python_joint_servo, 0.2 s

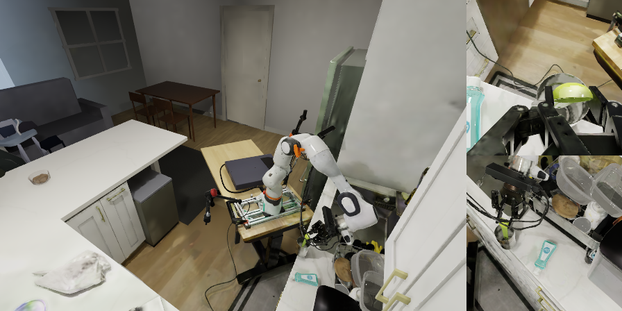R joints 30 8 -21 -111 -32 87 -44, 472 -77 135, -36 -63 -68, -87 49 0, 41. Camera 1031 -695 1117, -79 29 -54, 34 94 0
arm.servo_j([0.515, 0.137, -0.367, -1.943, -0.566, 1.523, -0.768])
arm.gripper.move(0.041)

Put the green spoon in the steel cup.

arm.servo_j([0.506, 0.148, -0.368, -1.968, -0.562, 1.563, -0.755])
arm.gripper.move(0.001)
